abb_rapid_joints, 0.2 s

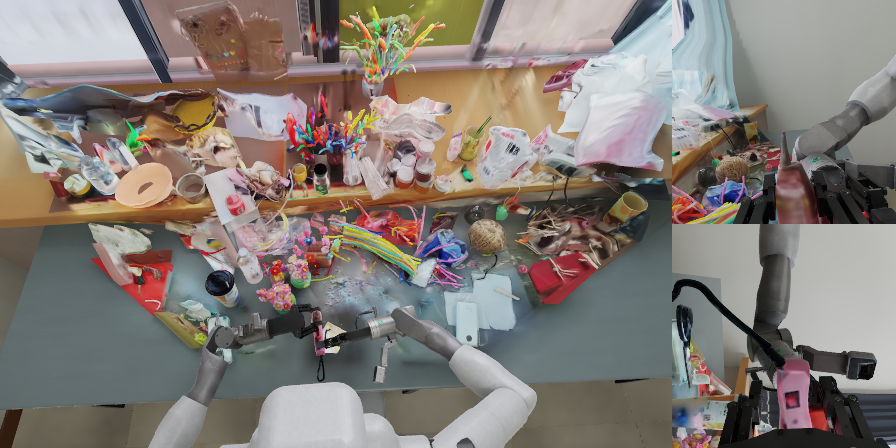R joints 30 48 -64 -89 -79 -51 -50, 267 2 238, -23 97 7, -8 -9 99, 47. L joints 1 35 23 -100 -45 -15 -60, 332 9 298, 12 -95 27, -99 -14 -3, 30. Camera 73 -28 1323, 46 -2 -89, -5 -100 0
T_ROB_R: MoveAbsJ [30.2,47.5,-64.3,-89.4,-79.5,-50.7,-50.5], vmax, fine, tool0;
T_ROB_R: g_MoveTo 46.9;
T_ROB_L: MoveAbsJ [0.7,35.2,23.5,-99.5,-44.8,-15.3,-60.1], vmax, fine, tool0;
T_ROB_L: g_MoveTo 30.0;

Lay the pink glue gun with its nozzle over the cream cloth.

T_ROB_R: MoveAbsJ [30.2,47.8,-64.3,-89.8,-79.2,-50.9,-50.2], vmax, fine, tool0;
T_ROB_R: g_MoveTo 47.8;
T_ROB_L: MoveAbsJ [0.5,35.2,23.4,-99.5,-44.8,-15.3,-59.9], vmax, fine, tool0;
T_ROB_L: g_MoveTo 0.0;
